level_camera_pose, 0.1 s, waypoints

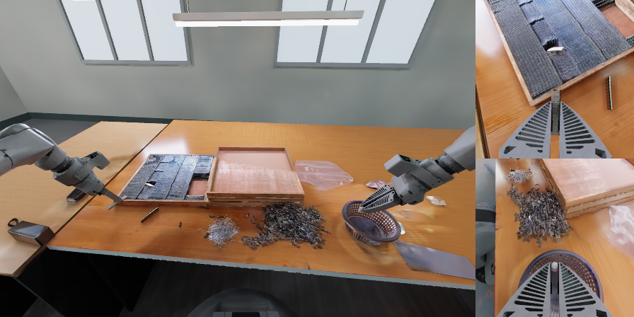R 445 510 469, -47 86 18, 35 0 94, 12. L -494 562 567, 20 92 33, 85 0 -52, 12. Base. Camera 630, 0 54 84, 100 0 0
R611627367453586518535500594012 L376640392520592533585500448012 B500500500

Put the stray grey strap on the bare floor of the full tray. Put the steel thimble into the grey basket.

R611627367453586518535499594005 L376640392520592533585500448005 B505492503
